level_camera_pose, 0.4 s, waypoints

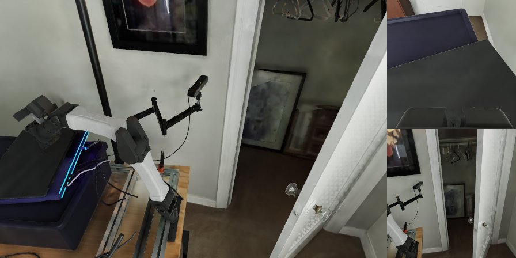R -581 623 662, -77 61 16, 25 6 97, 0. Camera 892, 0 62 78, 100 0 0
R355656415423561516525506597000

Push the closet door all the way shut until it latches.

R368640420418551526536510593000
